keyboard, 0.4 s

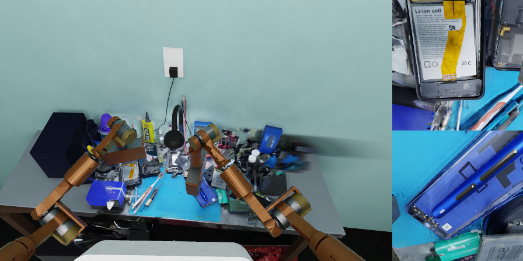R 25 887 524, 7 100 6, 22 -7 97, 84. L -261 871 603, -2 100 9, 97 0 25, 84. Camera 960, 1 73 68, 100 -2 0

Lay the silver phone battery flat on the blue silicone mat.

R> d4 r2 s2 k4 q16 l1
